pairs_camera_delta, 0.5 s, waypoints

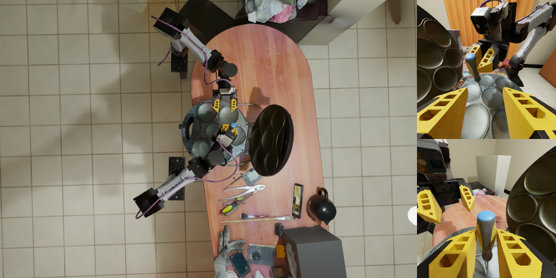R 97 -46 1771, 52 -81 28, 84 54 -1, 25. L 70 -127 1772, 0 99 13, -100 2 -10, 51. Camera 1990, 3 -1 -100

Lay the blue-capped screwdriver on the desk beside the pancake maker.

R: position x=-11 y=-9 z=-26 rotation rx=+3.6 ry=+1.0 rz=-3.6 grip=-25 | L: position x=+2 y=+3 z=-18 rotation rx=-2.6 ry=+3.2 rz=+0.3 grip=+1
